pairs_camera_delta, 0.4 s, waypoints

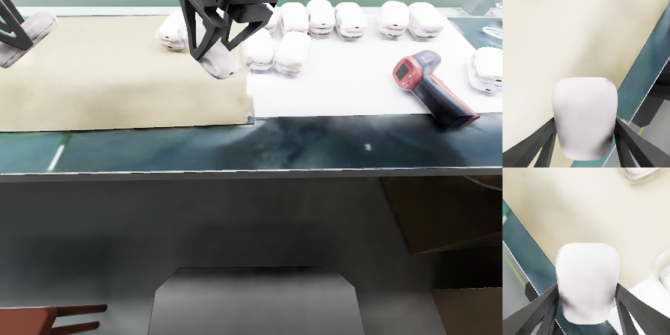R -55 -170 315, -46 44 77, 60 -49 64, 57. L -302 -174 292, 39 47 79, 57 55 -61, 57. Base. Camera 279, 1 -50 -86

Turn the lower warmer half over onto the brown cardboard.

R: position x=-12 y=+9 z=+25 rotation rx=-0.7 ry=+12.5 rz=-7.6 grip=-41 | L: position x=-51 y=-1 z=+27 rotation rx=+1.1 ry=-14.3 rz=+7.9 grip=-40
